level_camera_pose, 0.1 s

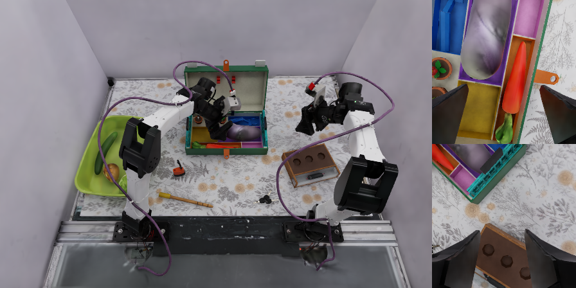R 296 781 552, -59 64 50, 72 12 69, 54. L 4 857 587, 66 75 6, 19 -8 -98, 92. Camera 972, -2 86 52, 100 3 0
R574695388441564550572512569054 L501714397566575506519492402092

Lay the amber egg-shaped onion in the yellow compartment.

R574695388442564550572512569054 L490709394562576517538490408092
